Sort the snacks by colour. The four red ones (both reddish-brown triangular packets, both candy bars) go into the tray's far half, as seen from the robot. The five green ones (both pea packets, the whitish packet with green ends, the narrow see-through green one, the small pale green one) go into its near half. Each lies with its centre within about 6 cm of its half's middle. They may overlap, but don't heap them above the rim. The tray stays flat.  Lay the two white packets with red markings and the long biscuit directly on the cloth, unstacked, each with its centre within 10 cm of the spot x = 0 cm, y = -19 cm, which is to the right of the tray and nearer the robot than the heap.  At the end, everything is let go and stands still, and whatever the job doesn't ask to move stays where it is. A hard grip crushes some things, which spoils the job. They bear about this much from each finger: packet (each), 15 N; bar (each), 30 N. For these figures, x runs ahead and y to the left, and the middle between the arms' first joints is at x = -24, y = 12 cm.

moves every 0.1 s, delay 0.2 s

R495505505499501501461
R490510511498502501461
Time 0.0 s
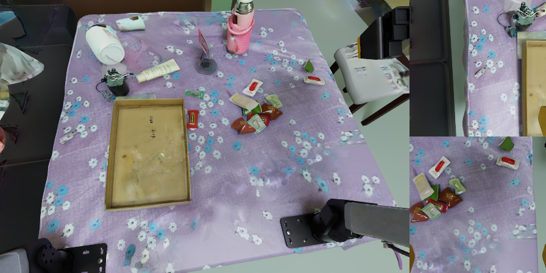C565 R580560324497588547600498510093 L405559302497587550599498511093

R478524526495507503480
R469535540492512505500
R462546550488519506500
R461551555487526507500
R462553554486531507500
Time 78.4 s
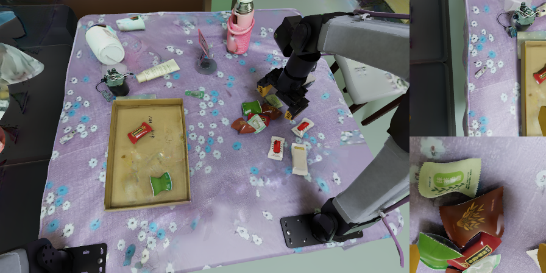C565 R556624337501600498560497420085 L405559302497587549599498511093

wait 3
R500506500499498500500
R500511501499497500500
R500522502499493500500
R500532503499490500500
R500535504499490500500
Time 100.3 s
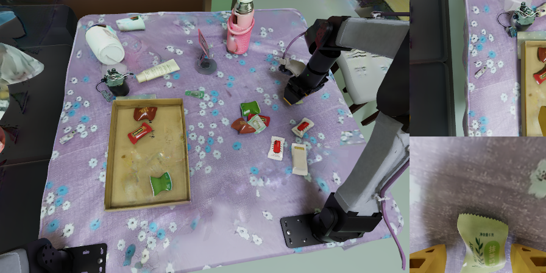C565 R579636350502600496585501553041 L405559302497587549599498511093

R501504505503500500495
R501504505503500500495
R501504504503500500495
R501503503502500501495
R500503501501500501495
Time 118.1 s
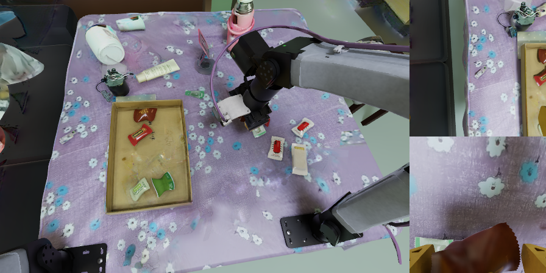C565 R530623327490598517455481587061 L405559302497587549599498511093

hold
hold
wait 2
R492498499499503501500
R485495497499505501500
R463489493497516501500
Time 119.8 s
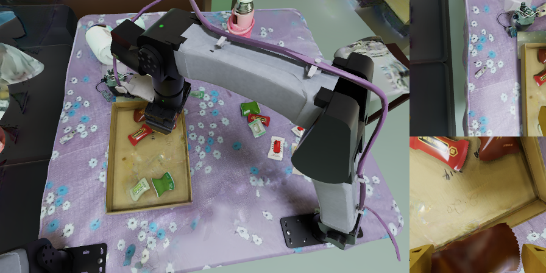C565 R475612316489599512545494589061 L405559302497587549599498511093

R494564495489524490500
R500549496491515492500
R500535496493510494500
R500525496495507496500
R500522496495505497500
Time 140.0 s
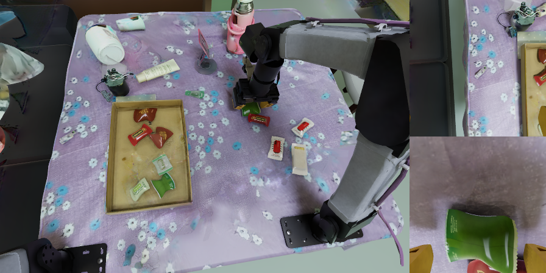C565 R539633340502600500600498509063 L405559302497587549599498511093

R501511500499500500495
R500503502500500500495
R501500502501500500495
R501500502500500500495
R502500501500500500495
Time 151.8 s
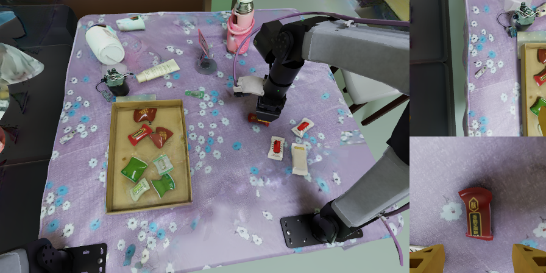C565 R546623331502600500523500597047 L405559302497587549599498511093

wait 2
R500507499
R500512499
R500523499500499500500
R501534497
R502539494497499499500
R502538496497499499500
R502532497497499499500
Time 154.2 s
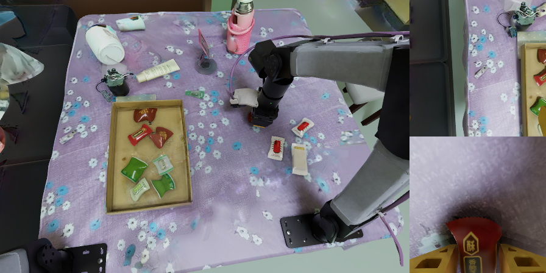C565 R546636331502600501522499598025 L405559302497587549599498511093

R501501498499501500495
R501501498499501500495
R501500498499501500509
R500496499501501501500
R500491500
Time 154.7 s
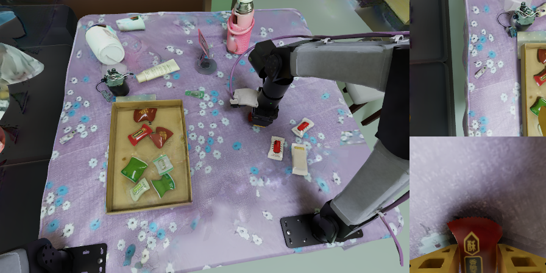C565 R546636331502600501522499598024 L405559302497587549599498511093

R498476504508501503500
R497461507513500506500
R496453510516500506500
R494448516517500507500
R494462513513500505500
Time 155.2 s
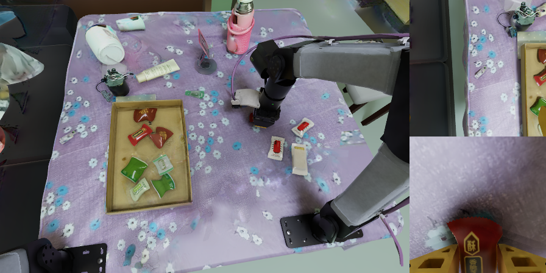C565 R547632331500600506522495597024 L405559302497587549599498511093

R495475510509500504500
R496481509507500503500
R496481509506500503500
R496481509506500503500
R495481509506500503500
R495482508506500503500
R496484508505500502500
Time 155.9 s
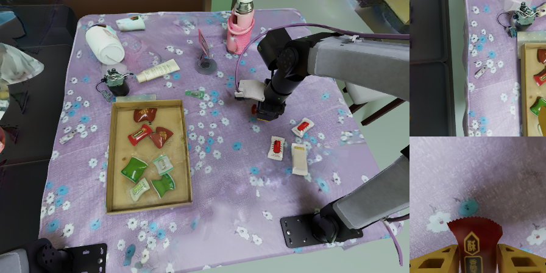C565 R546626332497599512522489597024 L405559302497587549599498511093

R496490505503500502500
R498497502
R499501499
R499502498
R499502498
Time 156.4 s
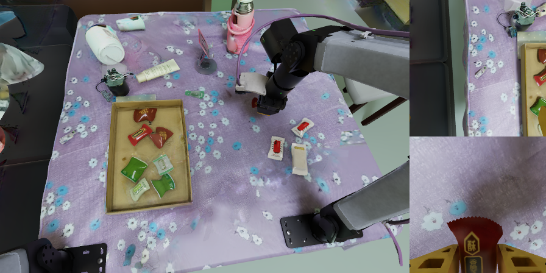C565 R545622335495598517523484596024 L405559302497587549599498511093

R499502498
R499502498
R499501498
R500501499
R500502499
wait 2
R493499498500499499506
R485498497499497499500
R466492496499492497500
R447487495498488496500
R433488493496482494500
R431494488493479491500
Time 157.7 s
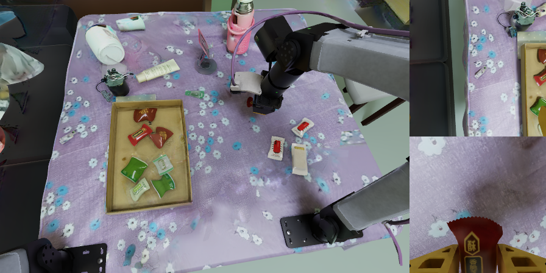C565 R535618335492598519514482597024 L405559302497587549599498511093

R434499485492475488500
R436500484492472486500
R436503484495470488500
R437505484497468490500
R438511484502469495500
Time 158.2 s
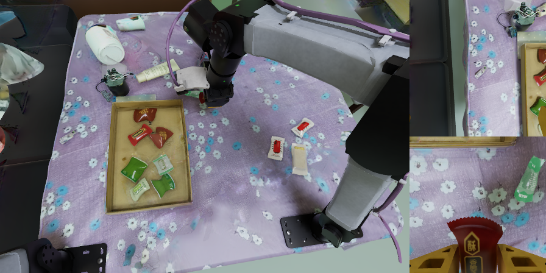C565 R500611333489598513479484597024 L405559302497587549599498511093

R437515486507470500500
R449532488505475499500
R456545495503479498500
R470552503500486496500
R482553505498491494500
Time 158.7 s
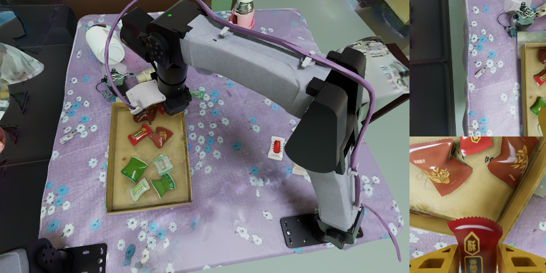C565 R477614325484598512447481582024 L405559302497587549599498511093

R491540505498495495500
R493529504499496496500
R495520503499497497500
R496518502499498498500
R498519501499498497500
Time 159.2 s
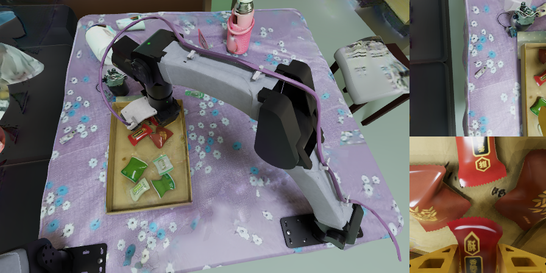C565 R472626326488599509440485579024 L405559302497587549599498511093

R499520500498498497500
R499520500498498497514
R499519499499499497513
R499517499499499497508
R499517500499499497500
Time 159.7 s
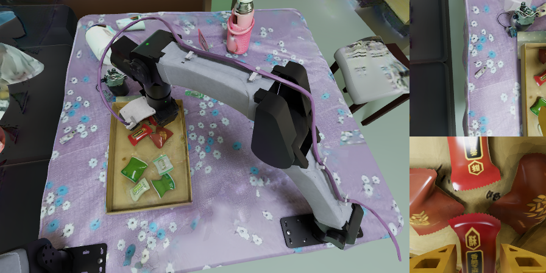C565 R472627327488599509440485579036 L405559302497587549599498511093

R500515501
R500510500
R500502501
R499498501
R500498502
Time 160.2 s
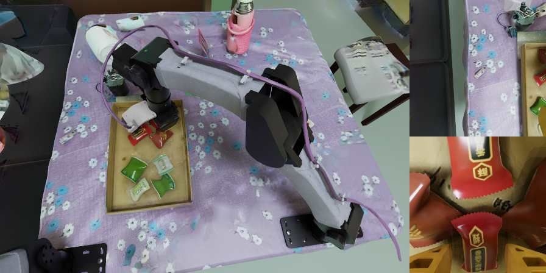C565 R472632326491599507439489579036 L405559302497587549599498511093

R499498501
R500498502
R500498501
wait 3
R500494501501500501500
R500489501502500502500
R501475501504500505500
R501461501506500508500
R510448511507504510500
R516437523509507511500
R531451541506521510506
R547471554501535508506
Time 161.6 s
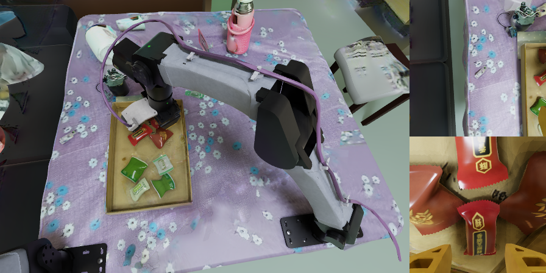C565 R473623328485598512441482578036 L405559302497587549599498511093

R554492559497546507500
R554503556494551507500
R540512542494544506500
R528521530494536504500
R513526516494525502500
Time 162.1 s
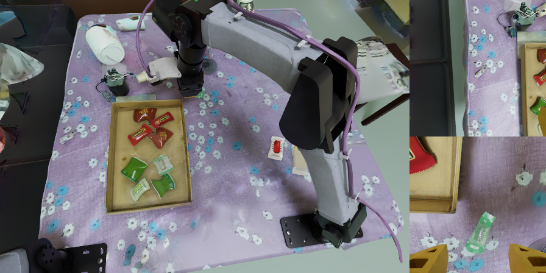C565 R493617350486597519486479597041 L405559302497587549599498511093

R504528507494517500500
R499519503496511500500
R498508503498508501500
R498501503500505501500
R498500502500504501500
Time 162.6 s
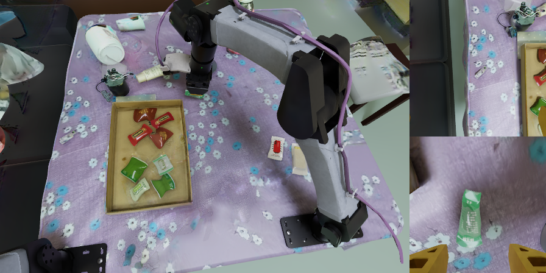C565 R497624354490598516506485599041 L405559302497587549599498511093

R499502501499504501500
R499503501499504501500
R500503500
R500504499
R500503500
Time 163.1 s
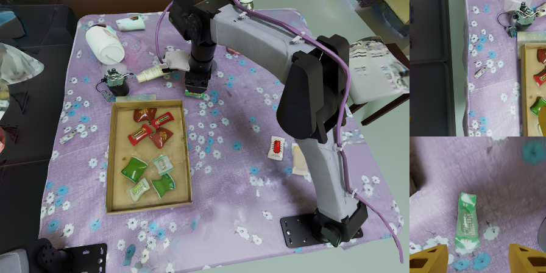C565 R496624354489598517509484598041 L405559302497587549599498511093

R500503499
R499503499
R499501500
hold
hold
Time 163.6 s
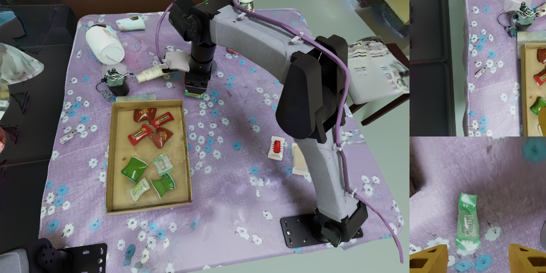C565 R496625354489598516510485598041 L405559302497587549599498511093

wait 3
R499504500499499499500
R500509499498500499500
R500519498496501497500
R501526497494501496500
R501526497494501495500
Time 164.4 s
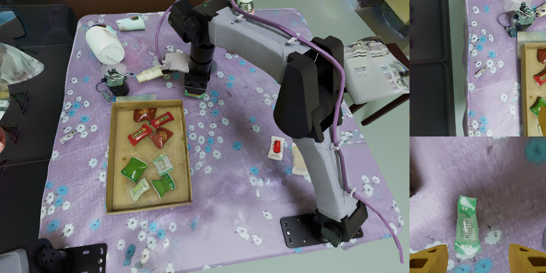C565 R496627355490598515510486598041 L405559302497587549599498511093

R502522496494501495500
R503513495495501496500
R504506493496501497500
R506503492496501497495
R506503491496500497495
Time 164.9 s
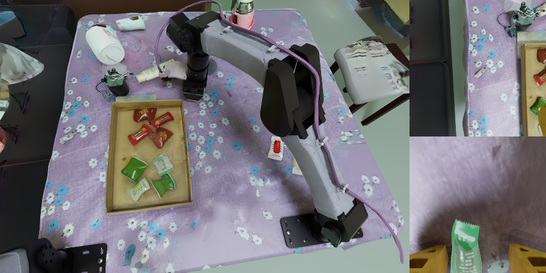C565 R495636356493599512511489599041 L405559302497587549599498511093

R506503491496500497495
R506502491496500497495
R506502491496500497495
R506503491496500497495
R505502492496500497495
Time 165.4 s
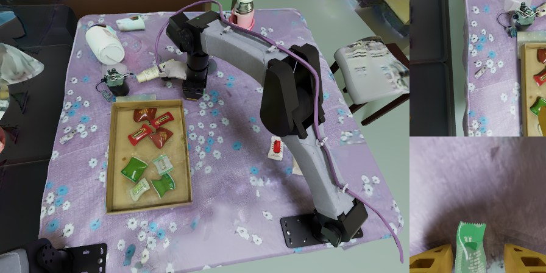C565 R495636356493599512511489599032 L405559302497587549599498511093

R504502494497500497495
R503501496498500498495
R502501497499500499495
R501501498499500499495
R500501499500500500495
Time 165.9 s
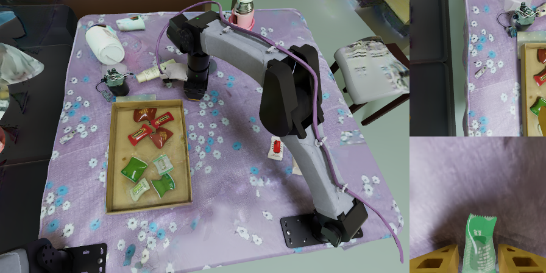C565 R496636354495600509511492599023 L405559302497587549599498511093

R500501500500500500495
R499501500500500500495
R499500500500500500495
R499497501501500501495
R499493502502500502509
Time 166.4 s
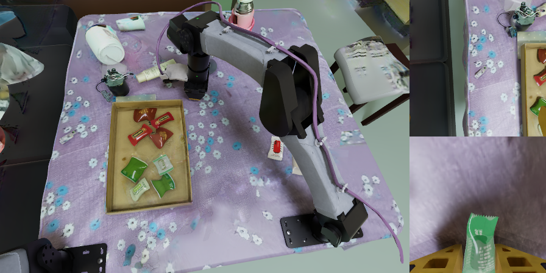C565 R497636354496600508511492599019 L405559302497587549599498511093

R498482503505500504500
R496471504507500506500
R495455506511500509500
R491439511516500512500
R489434514517500514500
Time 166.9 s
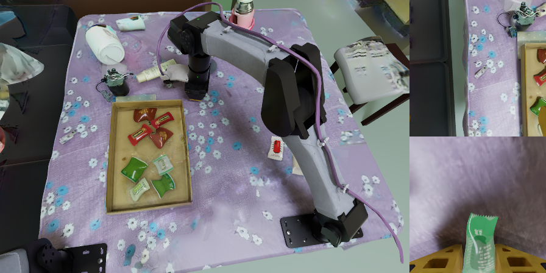C565 R498636352496600507511493599019 L405559302497587549599498511093

R486434517518500514500
R488450515515500512500
R491467511511500508500
R493476509508500506500
R493476509508500506500
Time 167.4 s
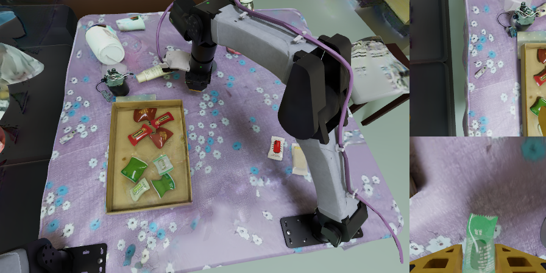C565 R497624354489598517512484598019 L405559302497587549599498511093

R492476509508500506500
R492476510508500506500
R493477508507500506500
R495479507506500505500
R497487504504500503500
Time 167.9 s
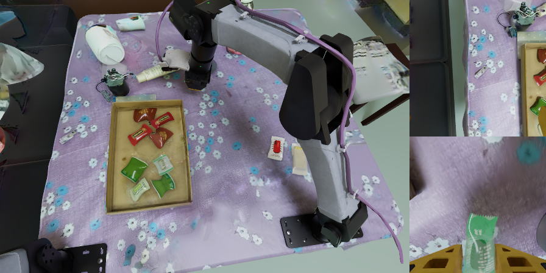C565 R495621355486597520512481598019 L405559302497587549599498511093

R499496502
R501504500
R502506499
R501505499
R501504500
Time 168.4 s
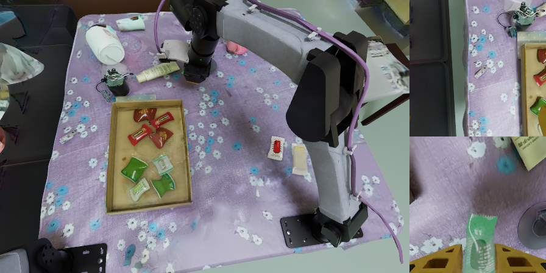C565 R494617356483595524513478597019 L405559302497587549599498511093

R501504500
R501504500
R501504500
R501504500
R501504500
R498498494499501500500
R496492487498502500500
R488491465493506499500
R481490444488509497500
R477489424485514495500
R477487413483518494500
R479485411485523494500
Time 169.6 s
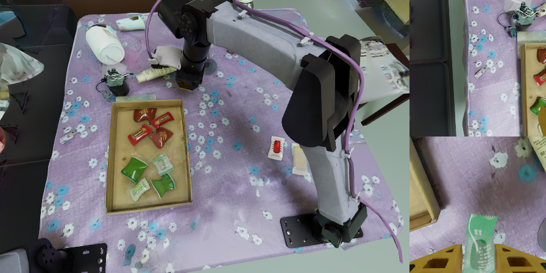C565 R487618344485597517517485597019 L405559302497587549599498511093

R482483413487527493500
R483482414489528494500
R484484415491529494500
R487495425493526493500
R490506435495524492500
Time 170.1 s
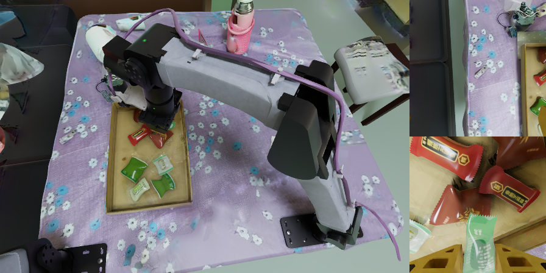C565 R473618309496600505539497592019 L405559302497587549599498511093

R498518459496519493500
R505531478497514494500
R510534494497510494500
R506526502499507498500
R499514504500504501500
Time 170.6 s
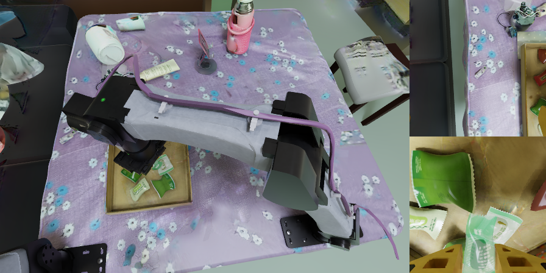C565 R471625290504600501554497584019 L405559302497587549599498511093

R499511504
R501507503
R502507503
R504507502499502498514
R504505502499502498513
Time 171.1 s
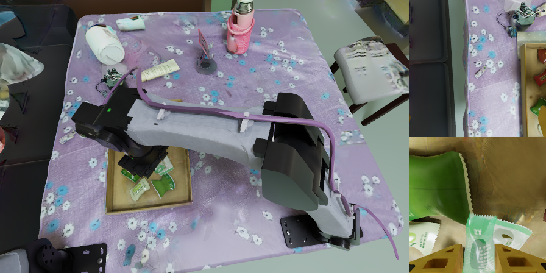C565 R470628290501600502556498583019 L405559302497587549599498511093

R504505502499501498507
R505505502
R505505502
R504505502
R504505502
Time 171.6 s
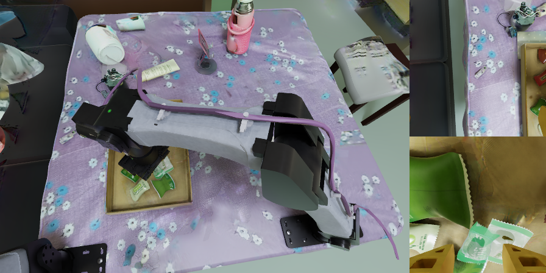C565 R470628290501600502556498583032 L405559302497587549599498511093

R503504500
R503504499
R502504499
R502504499
R501503499
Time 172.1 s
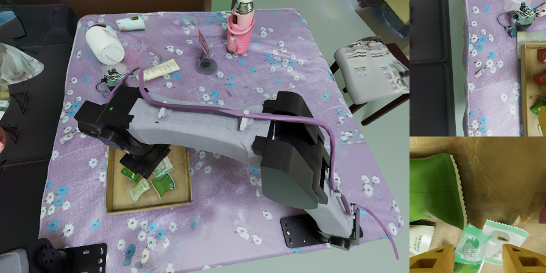C565 R470629291502600501557498582032 L405559302497587549599498511093

hold
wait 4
R501494499
R501489499
R501474499500500500540
R501459499500500500540
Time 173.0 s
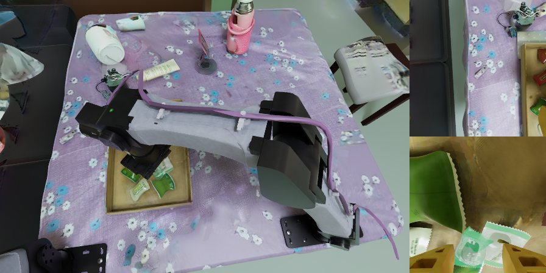C565 R470630291503600501557498582032 L405559302497587549599498511093

R514444502500503501540
R531438503500507499522
R558443505499512498512
R572439508500516500500
R582445508501518502500
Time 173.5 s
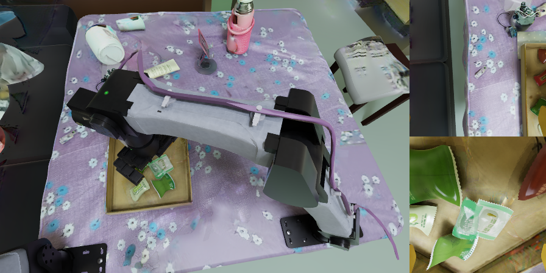C565 R475618293505600500560497580092 L405559302497587549599498511093

R580453509502519503500
R577464507502518503500
R573469508502517503500
R562473507502513503500
R553475505502510503500
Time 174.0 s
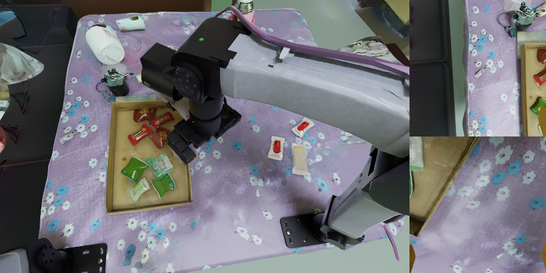C565 R508603298506600498578497563092 L405559302497587549599498511093

R538480500502505502500
R528485497
R516487495
R511489495501497501500
R508489494502498502500
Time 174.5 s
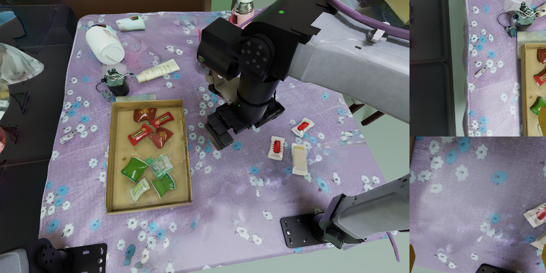C565 R522599301504600499585497553092 L405559302497587549599498511093

R507489494502498502500
R507489495502498502500
R506488496502498502500
R505490496
R504494497
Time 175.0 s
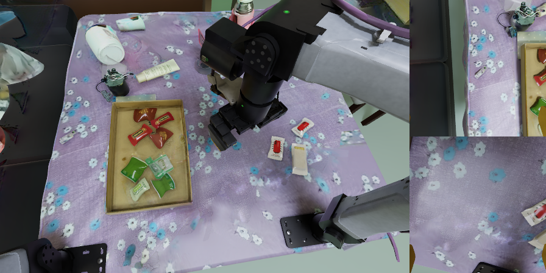C565 R523598300503600500584498555092 L405559302497587549599498511093

R502499498
hold
hold
hold
hold
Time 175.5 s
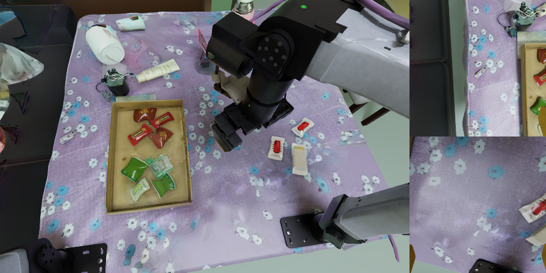C565 R524596300503600500583498555092 L405559302497587549599498511093

hold
hold
hold
hold
hold
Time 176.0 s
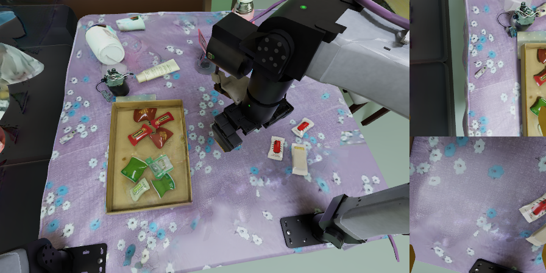C565 R524596300503600500583498555092 L405559302497587549599498511093

hold
hold
hold
hold
hold
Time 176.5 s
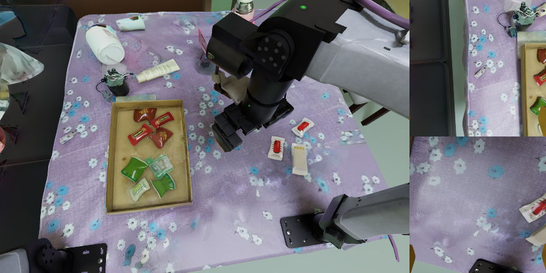C565 R524596300503600500583498555092 L405559302497587549599498511093

done
